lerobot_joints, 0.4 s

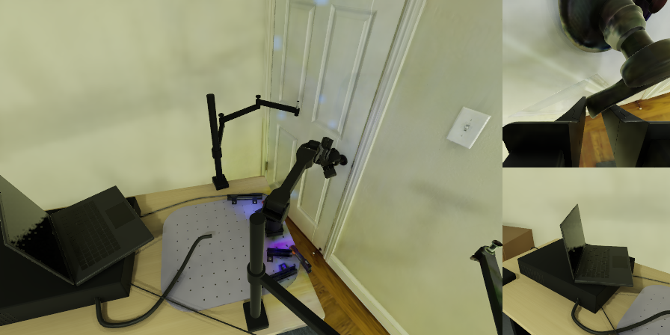R joints -131 169 126 -2 8 51, -458 -482 -124, -57 -42 -71, -6 88 -47, 15. Camera 181 561 771, -13 -77 -63, -99 17 0
{"j1.pos": -131.5, "j2.pos": 169.4, "j3.pos": 125.8, "j4.pos": -2.3, "j5.pos": 8.2, "j6.pos": 50.6, "grip.pos": 17}

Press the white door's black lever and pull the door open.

{"j1.pos": -130.8, "j2.pos": 166.2, "j3.pos": 119.9, "j4.pos": -1.3, "j5.pos": 8.1, "j6.pos": 52.5, "grip.pos": 0}
